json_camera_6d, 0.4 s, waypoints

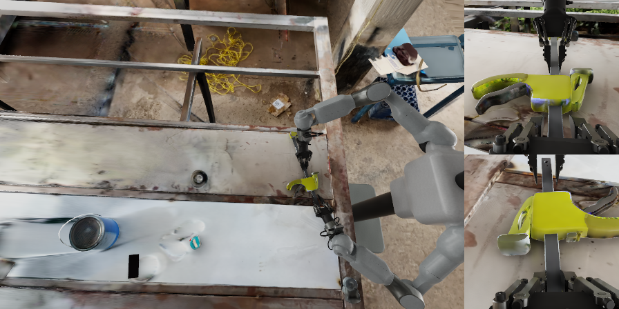R 421 87 1400, 16 89 43, -97 22 -8, 19. L 460 234 1328, -21 -69 69, 97 -21 8, 33. Camera 1343, 0 -36 -93
{"right": {"position": [0.421, 0.087, 1.400], "rotation": [0.163, 0.406, -0.899, -0.973, 0.215, -0.079], "gripper": 0.019}, "left": {"position": [0.460, 0.234, 1.328], "rotation": [-0.092, -0.693, -0.715, 0.974, -0.211, 0.079], "gripper": 0.033}}

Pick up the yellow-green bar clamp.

{"right": {"position": [0.420, 0.087, 1.400], "rotation": [0.163, 0.405, -0.900, -0.973, 0.215, -0.080], "gripper": 0.000}, "left": {"position": [0.450, 0.205, 1.355], "rotation": [-0.084, -0.656, -0.750, 0.974, -0.212, 0.076], "gripper": 0.033}}
